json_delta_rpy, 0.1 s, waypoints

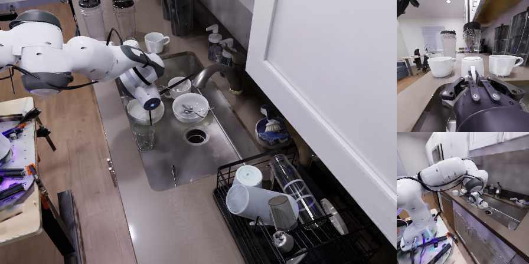R 589 308 29, 2 100 1, 100 -2 0, 13. Camera 404 -938 805, 26 65 -72, 93 -38 0

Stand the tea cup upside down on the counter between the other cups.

{"arm": {"position": {"x": 7.5, "y": 5.6, "z": -10.4}, "rotation": {"roll": -0.7, "pitch": -0.1, "yaw": 0.2}, "grip": 0.00}}
